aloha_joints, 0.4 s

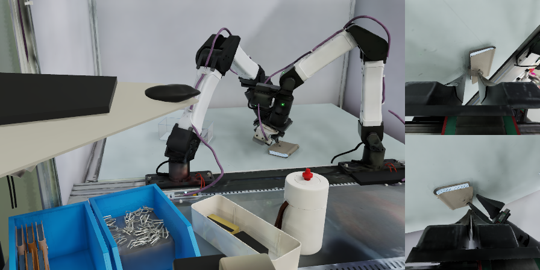R joints 69 96 57 -42 21 -70, 195 -57 61, 40 1 -92, 62 73 28, 0. L joints -46 124 89 -43 28 -8, 228 -53 33, -21 -47 -86, -60 -63 50, 28. Camera -1033 393 534, 93 -14 -35, -15 -99 0
[-0.803, 2.162, 1.559, -0.759, 0.496, -0.142, 0.33, 1.207, 1.677, 1.001, -0.731, 0.369, -1.220, 0.00]

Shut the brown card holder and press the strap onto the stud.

[-0.809, 2.206, 1.566, -0.761, 0.508, -0.131, 0.34, 1.216, 1.656, 0.994, -0.785, 0.355, -1.208, 0.00]
